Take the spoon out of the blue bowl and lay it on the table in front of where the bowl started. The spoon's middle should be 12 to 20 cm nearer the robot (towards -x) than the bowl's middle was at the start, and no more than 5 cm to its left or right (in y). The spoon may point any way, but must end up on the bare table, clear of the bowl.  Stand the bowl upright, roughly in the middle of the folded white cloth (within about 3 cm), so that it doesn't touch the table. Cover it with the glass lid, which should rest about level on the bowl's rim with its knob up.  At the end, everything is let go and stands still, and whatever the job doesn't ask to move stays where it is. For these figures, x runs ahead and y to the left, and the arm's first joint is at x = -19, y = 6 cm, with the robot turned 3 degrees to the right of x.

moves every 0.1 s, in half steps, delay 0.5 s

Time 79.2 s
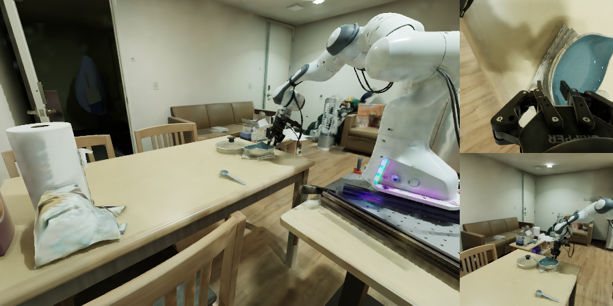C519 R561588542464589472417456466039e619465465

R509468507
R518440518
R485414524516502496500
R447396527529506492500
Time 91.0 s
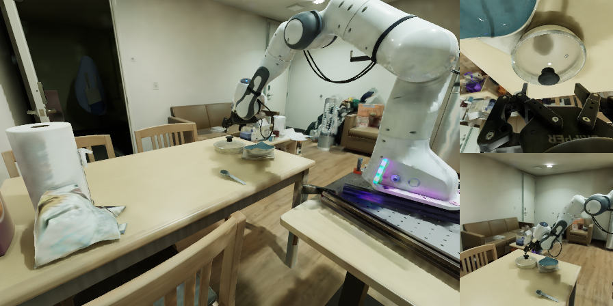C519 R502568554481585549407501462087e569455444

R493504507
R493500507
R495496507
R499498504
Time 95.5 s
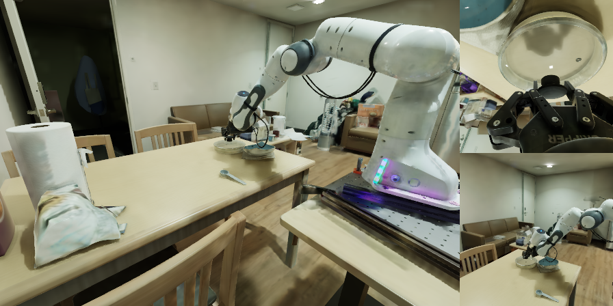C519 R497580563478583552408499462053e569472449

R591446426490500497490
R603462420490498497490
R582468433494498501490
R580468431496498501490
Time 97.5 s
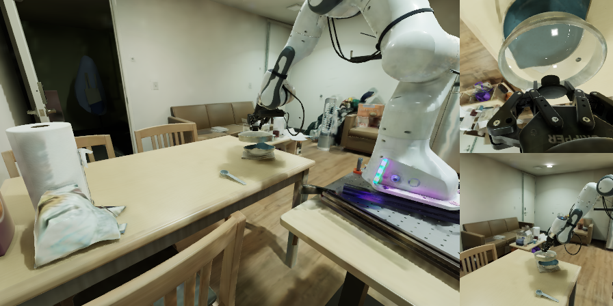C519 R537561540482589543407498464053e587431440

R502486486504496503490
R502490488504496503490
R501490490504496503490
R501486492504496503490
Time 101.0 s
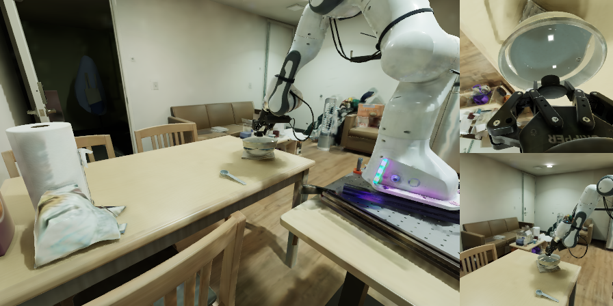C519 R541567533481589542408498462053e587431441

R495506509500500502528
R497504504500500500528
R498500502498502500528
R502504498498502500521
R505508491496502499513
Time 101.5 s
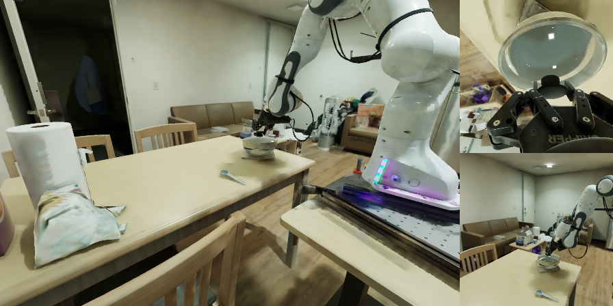C519 R541567534480588543408497462053e587432441

R505510491
R505508491
R503506492
R501504492
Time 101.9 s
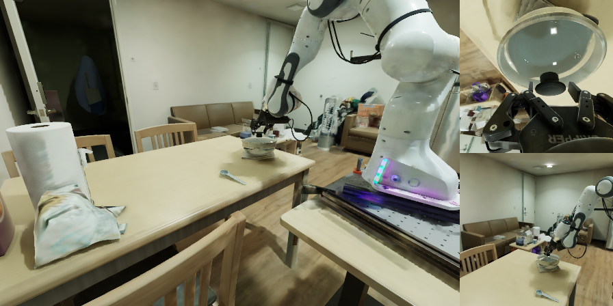C519 R540566536479587544408497462077e587433442

R501502494
R501500496
hold
hold
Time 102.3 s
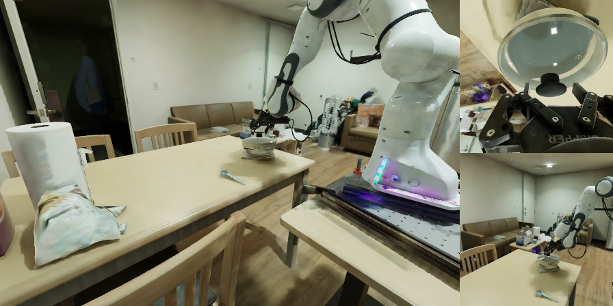C519 R540567535480588543407497463081e587433442

R505468491
R508440485
R515400474
R519370463
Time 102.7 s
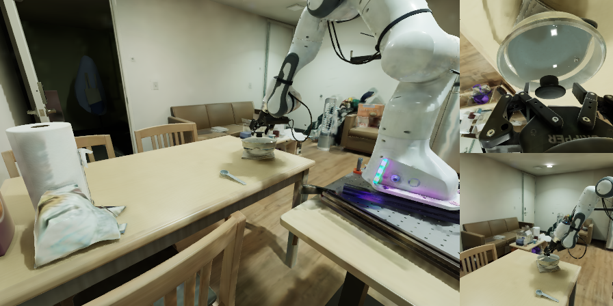C519 R540568535480588542407497463081e587431441

R523372461
R525388458
R523428463
R518462471
R515486478
R510498485
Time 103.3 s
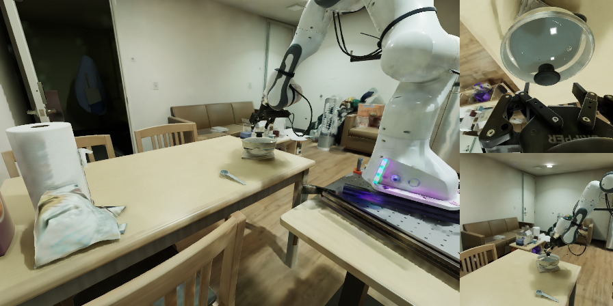C519 R540557534480588543407497463081e590426437

R509498491
R507496493
R505494495
R504492498
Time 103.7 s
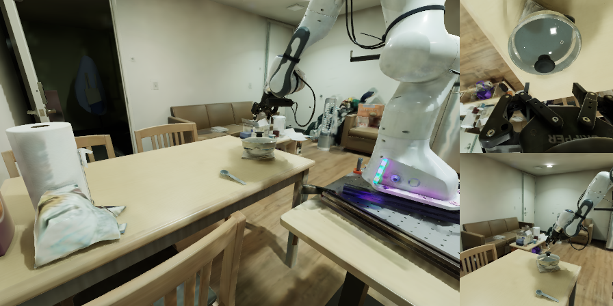C519 R542546531480588543407497463081e595418430

R502494498
R500496498
hold
hold
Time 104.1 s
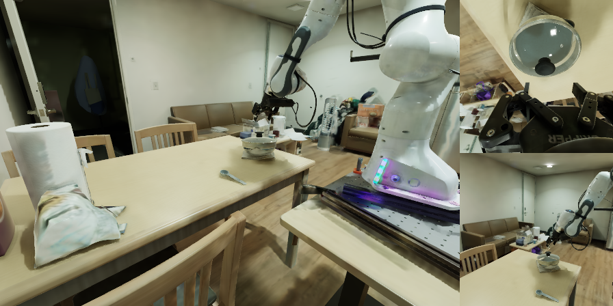C519 R543546529480589542407497463081e595417430

hold
hold
hold
hold
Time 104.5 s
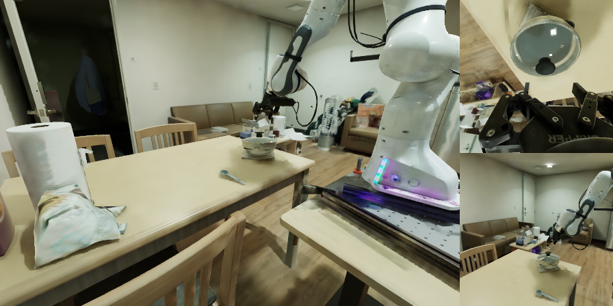C519 R543545529480588542407497463081e596417429

hold
hold
hold
hold
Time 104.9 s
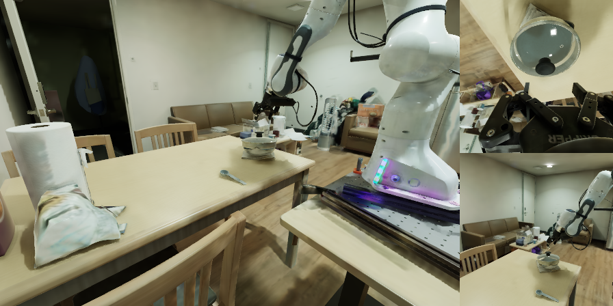C519 R543545529480589542407497463081e596417429

hold
hold
hold
hold
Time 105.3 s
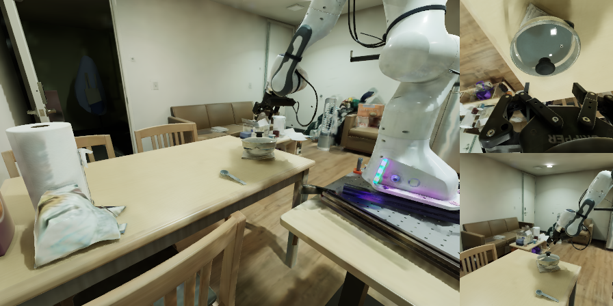C519 R543545529480588542407497463081e596417429

done
